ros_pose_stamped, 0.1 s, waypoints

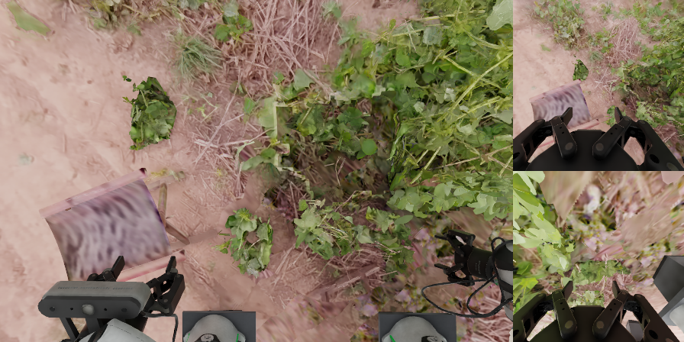R 266 -376 148, 4 38 -93, -100 1 -4, 84. L 344 353 532, 47 1 -88, -1 -100 -1, 89. Camera 487 145 1055, 3 3 -100, -1 -100 -3
right_pose: {position: {x: 0.2663, y: -0.3765, z: 0.1481}, orientation: {x: -0.693, y: 0.694, z: 0.120, w: 0.152}}
right_gripper: {position: 0.0841}
left_pose: {position: {x: 0.3442, y: 0.3527, z: 0.5320}, orientation: {x: -0.971, y: 0.008, z: -0.241, w: 0.005}}
left_gripper: {position: 0.0893}

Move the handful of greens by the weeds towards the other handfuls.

right_pose: {position: {x: 0.2675, y: -0.3771, z: 0.0874}, orientation: {x: -0.690, y: 0.686, z: 0.146, w: 0.176}}
right_gripper: {position: 0.0837}
